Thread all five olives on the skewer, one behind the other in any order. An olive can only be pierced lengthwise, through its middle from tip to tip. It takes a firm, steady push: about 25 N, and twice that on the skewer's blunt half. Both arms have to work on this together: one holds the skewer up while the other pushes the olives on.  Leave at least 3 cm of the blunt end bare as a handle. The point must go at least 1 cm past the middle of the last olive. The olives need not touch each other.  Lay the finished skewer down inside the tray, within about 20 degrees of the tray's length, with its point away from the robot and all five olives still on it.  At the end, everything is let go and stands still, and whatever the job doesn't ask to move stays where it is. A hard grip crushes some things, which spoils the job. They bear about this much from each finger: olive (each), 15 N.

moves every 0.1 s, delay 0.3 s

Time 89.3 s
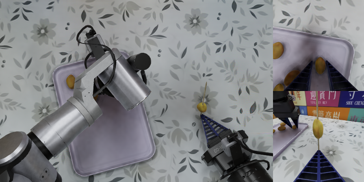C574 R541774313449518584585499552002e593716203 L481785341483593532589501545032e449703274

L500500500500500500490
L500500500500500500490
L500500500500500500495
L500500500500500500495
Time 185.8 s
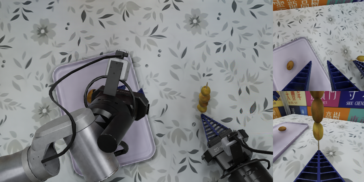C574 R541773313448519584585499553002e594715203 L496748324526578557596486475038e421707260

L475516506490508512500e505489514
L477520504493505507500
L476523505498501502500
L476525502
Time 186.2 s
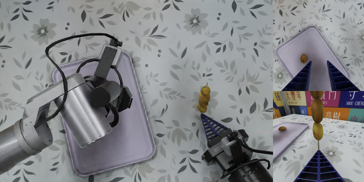C574 R541773313448519584585499553002e594715203 L485755325516591538594498466038e420701265

L484516502
L489514502
L492515502
L491516500
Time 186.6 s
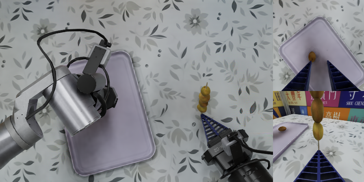C574 R541773313448519584585499553002e594715203 L477764326514593534593500463038e418701264

L494512501
L495509502
L496507502
L497506501
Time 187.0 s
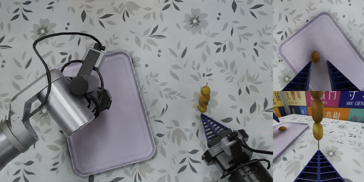C574 R541773313448519584585499553002e594715203 L473770327514593534593500463038e416702261

L497505501
L497505501
L497505501
L497505501
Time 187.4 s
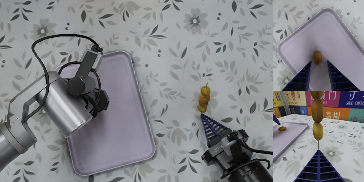C574 R541773313448519584585499553002e594715203 L472773327514593534593500464038e416703261

L498502501
hold
hold
hold
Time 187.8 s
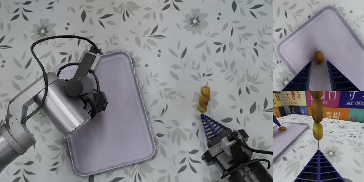C574 R541773313448519584585499553002e594715203 L471776327514593534593500464038e416703260

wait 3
L501502501
L502504502
L501507501
L502507501
L502506501
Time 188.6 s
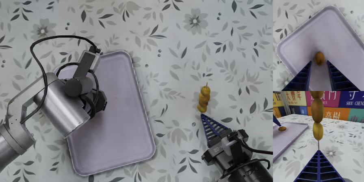C574 R541773313448519584585499553002e594715203 L470776328514593534593500464038e416703260

L502506501
L501506501
L502506501
L502506502
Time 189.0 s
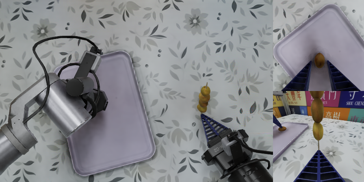C574 R541773313448519584585499553002e594715203 L471779328514593534593500464038e417704260

L502506502
L502504503
L502505502
L501506501
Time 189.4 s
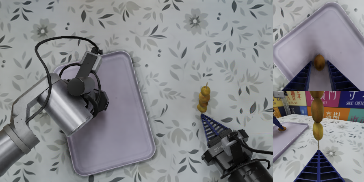C574 R541773313448519584585499553002e594715203 L471781329514593534593500464038e418705260

L501505499
L501505499
L501505499
L499505497
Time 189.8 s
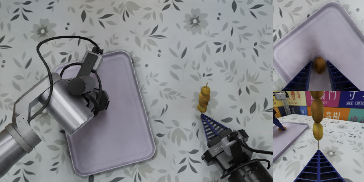C574 R541773313448519584585499553002e594715203 L471783330514593535593500464038e419705260

L499505496
L500505496
L500500500
hold
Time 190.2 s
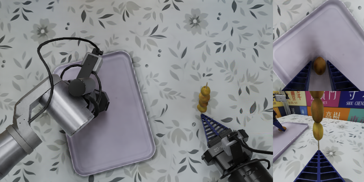C574 R541773313448519584585499553002e594715203 L471784329514593535593500464038e419706260

hold
hold
L499501500500500500495
L500501500500500500495
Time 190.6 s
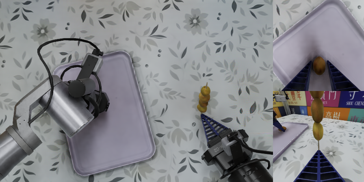C574 R541773313448519584585499553002e594715203 L471784329514593535593500463039e419706259

L500500500500500500490
L500500500500500500490
L500500500500500500490
L500500500500500500490
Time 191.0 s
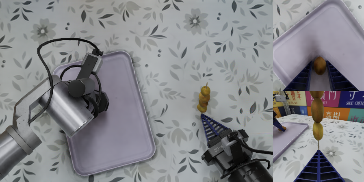C574 R541773313448519584585499553002e594715203 L471784329514593535593500463034e419706259

L500500500500500500490
L500500500500500500495
L500500500500500500495
L500500500500500500495
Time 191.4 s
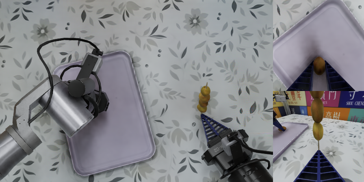C574 R541773313448519584585499553002e594715203 L471784329514593535593500463026e419706259

L500500500500500500505
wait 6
L506492503
L511484506
L523469510502500498500
L529460512503500497500
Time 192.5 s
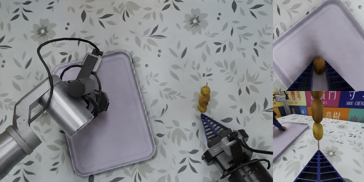C574 R541773313448519584585499553002e594715203 L471784329513593534593500464026e420706260

L530460511508500492500
L526465509513498488500
L521470504515498487500
L523469503515499487500
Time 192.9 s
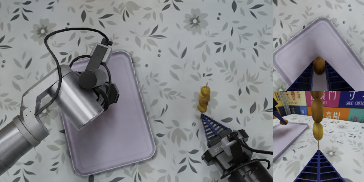C574 R541773313448519584585499553002e594715203 L478774332515592535593499464026e422704264

L523469502515499488500
L524468502515500488500e500516476
L525469500515501488500e502517475
L525469500516501488500
